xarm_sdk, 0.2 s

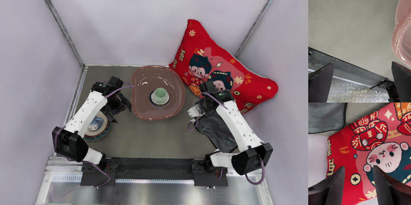R 289 -308 220, 34 -21 -92, 84 51 19, 44. L 235 184 180, 11 -6 -99, 67 -73 12, 87. Camera -141 22 977, 50 -1 -87, 1 -100 2
right.set_servo_cartesian([289.0, -308.0, 219.5, 168.0, 20.3, 117.1])
right.set_gripper_position(427)
left.set_servo_cartesian([235.0, 184.1, 180.0, 173.4, -2.3, 43.0])
left.set_gripper_position(844)

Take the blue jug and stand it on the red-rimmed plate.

right.set_servo_cartesian([289.0, -308.0, 219.5, 168.0, 20.2, 117.1])
right.set_gripper_position(428)
left.set_servo_cartesian([242.1, 171.1, 184.9, 171.9, -3.3, 41.0])
left.set_gripper_position(847)
